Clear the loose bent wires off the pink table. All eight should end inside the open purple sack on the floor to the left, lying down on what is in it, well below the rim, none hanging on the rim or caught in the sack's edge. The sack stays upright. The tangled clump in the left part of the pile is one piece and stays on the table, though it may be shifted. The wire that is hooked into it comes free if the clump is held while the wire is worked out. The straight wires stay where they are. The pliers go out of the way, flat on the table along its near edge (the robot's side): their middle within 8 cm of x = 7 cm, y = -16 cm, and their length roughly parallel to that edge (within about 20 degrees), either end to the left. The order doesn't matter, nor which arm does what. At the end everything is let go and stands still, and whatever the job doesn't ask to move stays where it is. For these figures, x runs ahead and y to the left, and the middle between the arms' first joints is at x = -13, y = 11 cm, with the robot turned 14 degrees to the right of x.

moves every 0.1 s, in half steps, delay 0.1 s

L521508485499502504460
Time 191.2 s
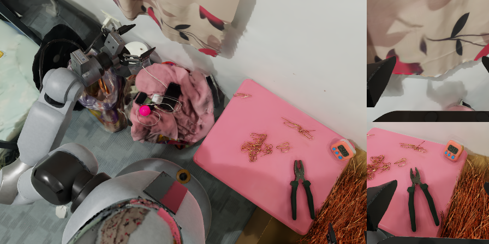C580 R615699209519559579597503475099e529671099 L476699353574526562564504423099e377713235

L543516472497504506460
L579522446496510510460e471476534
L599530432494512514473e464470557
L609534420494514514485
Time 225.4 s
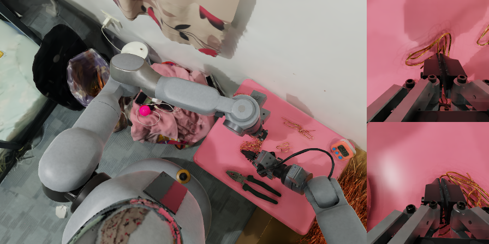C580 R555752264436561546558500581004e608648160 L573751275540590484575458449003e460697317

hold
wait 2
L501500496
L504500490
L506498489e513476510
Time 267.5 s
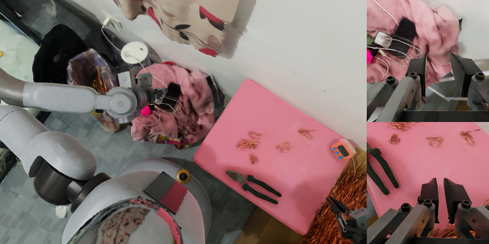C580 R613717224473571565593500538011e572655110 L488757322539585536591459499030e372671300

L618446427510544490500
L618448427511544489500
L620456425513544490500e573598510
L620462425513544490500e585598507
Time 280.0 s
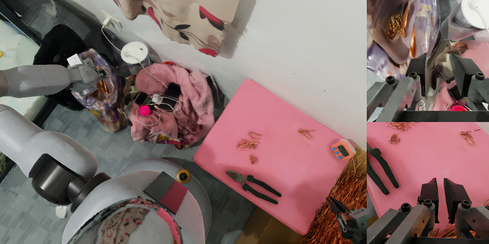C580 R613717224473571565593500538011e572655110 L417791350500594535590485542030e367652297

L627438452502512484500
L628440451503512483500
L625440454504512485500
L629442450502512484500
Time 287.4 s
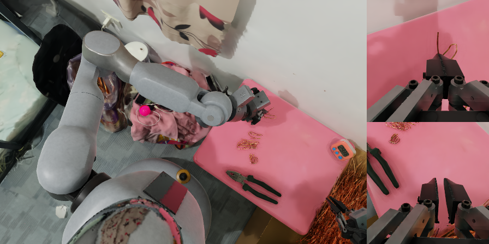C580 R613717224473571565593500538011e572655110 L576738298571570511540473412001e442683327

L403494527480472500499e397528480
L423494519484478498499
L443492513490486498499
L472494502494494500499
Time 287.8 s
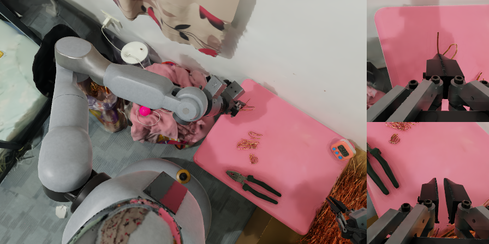C580 R613717224473571565593500538011e572655110 L558738304568572515555463425001e424686325

L490496501
L500496497
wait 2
L473496507493490498499
L446498516486480500499
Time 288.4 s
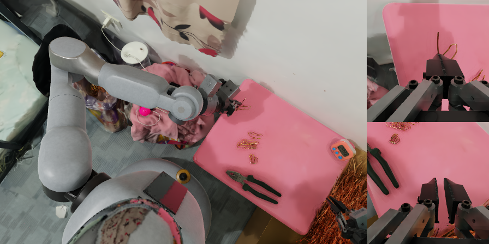C580 R613717224473571565593500538011e572655110 L555738305568572515558461428001e419685324

L405508528480466503499
L382514534477456502499
L371526533482456507499e395490455
L375532532487460507499e403488452
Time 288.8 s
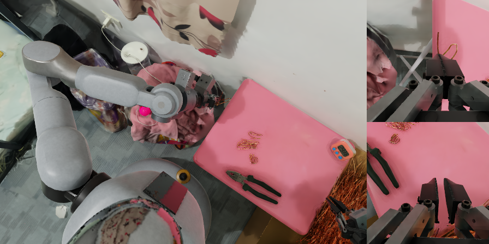C580 R613717224473571565593500538011e572655110 L534740312561576523575454453001e402682319

L377540531489464505499
L375544532490466507499
L375548535489466508499
L378550535489464508499
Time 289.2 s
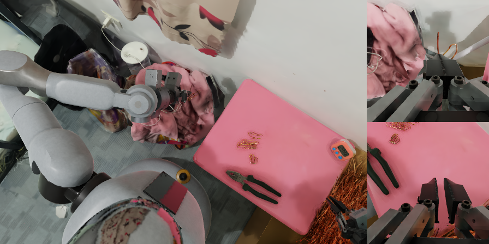C580 R613717224473571565593500538011e572655110 L511748319551580531586455476001e385676311

L379550539489460508499e444452460
L378554538489458508499
L375556543489458508499
L375556543487458510499
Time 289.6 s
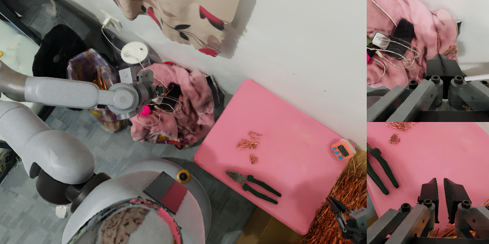C580 R613717224473571565593500538011e572655110 L483759327535586536591459510001e373664302

L372558546493472513499
L375558546498486516499
L369560546497488517499
L372560543497488517499
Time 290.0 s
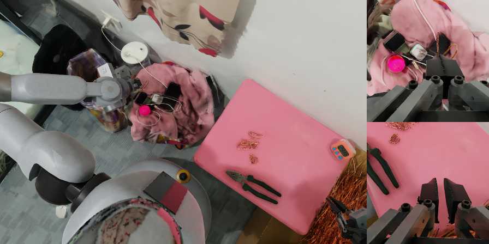C580 R613717224473571565593500538011e572655110 L458771336521591537590467528001e368654298

L368560548497486517499
L371562545496488515499
L369560549497488517499
L368560548498488518499
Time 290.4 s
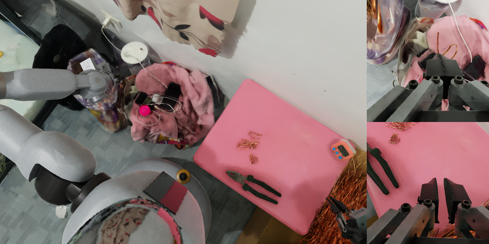C580 R613717224473571565593500538011e572655110 L433783344509593535590478537001e367651297

L375568546498488518499
L381578541497486517499
L389590538497486517499
L393598539497486517499
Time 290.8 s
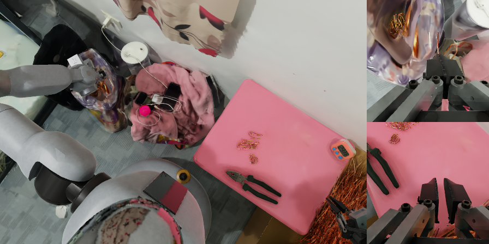C580 R613717224473571565593500538011e572655110 L410798352495594533589489545001e368656298

L410610534497492511499e514594497
L416616534500496508500e517602489
L423624524498496507500
L437626525498498507499
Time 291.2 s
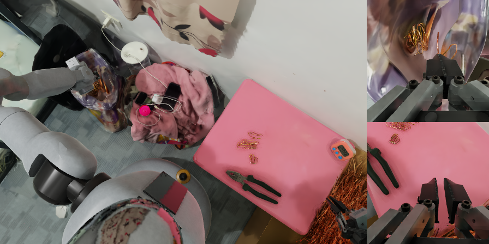C580 R613717224473571565593500538011e572655110 L395821358488594531587496548001e373675298

L452618522498498507500
L459608518498498507499
L466586516500498506500e557590481
L467570512501498504500e554578481
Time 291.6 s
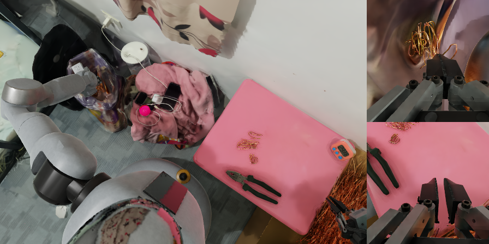C580 R613717224473571565593500538011e572655110 L390846361486595529588499548001e384696297

L470548509501496504500
L476530507
L487512510
L491504503
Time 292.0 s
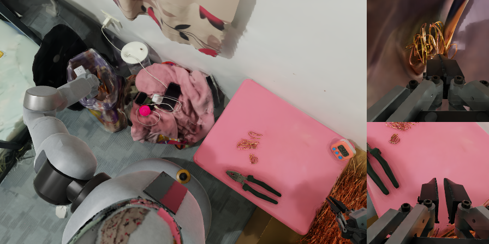C580 R613717224473571565593500538011e572655110 L387855362484594529587500549001e392707295

L496500501
hold
hold
L500498500500500500540
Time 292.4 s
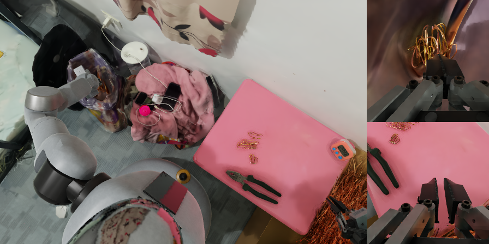C580 R613717224473571565593500538011e572655110 L386855362483594529587501549001e392707295

L500496500500500500540
L501482499500500500536
L500470497501500499517
L509438497501500499506
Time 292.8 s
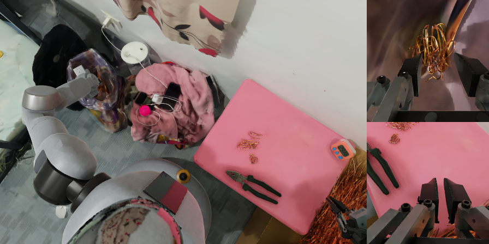C580 R613717224473571565593500538011e572655110 L386853362483594529587501549042e389704295

L517416492500500497500
L533388491502502493500
L543376481502502493500
L560372475502504493500e442392498
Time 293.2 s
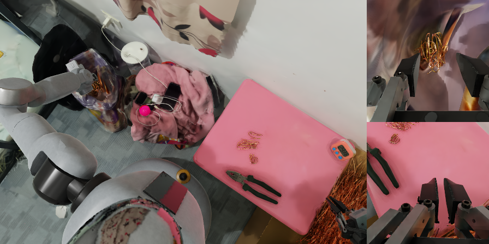C580 R613717224473571565593500538011e572655110 L385837362483594530586500550045e378690296

L573376469500504492500e458398497
L585384464500504489500
L590388466502508490500
L604400458502512487500
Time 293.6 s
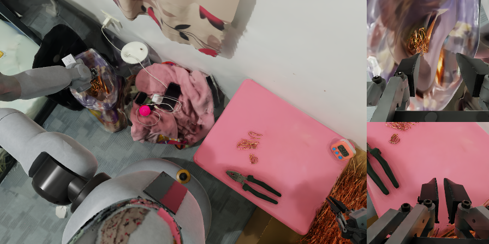C580 R613717224473571565593500538011e572655110 L398808357488594532587494549045e368666296

L612408455503514483500
L618422452502514482500
L622430451500514483500
L627436452502512484500
